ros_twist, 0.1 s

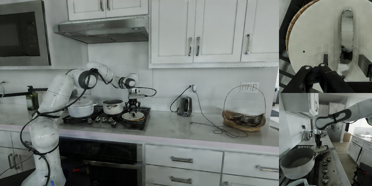R 651 203 89, -2 -1 -100, -96 28 2, 54. Camera 47 -817 473, 55 82 -17, 83 -56 -1

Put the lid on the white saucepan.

twist: {linear: {x: -0.004, y: -0.001, z: 0.002}, angular: {x: 0.00, y: 0.00, z: 0.00}}
gripper: {position: 0.014}
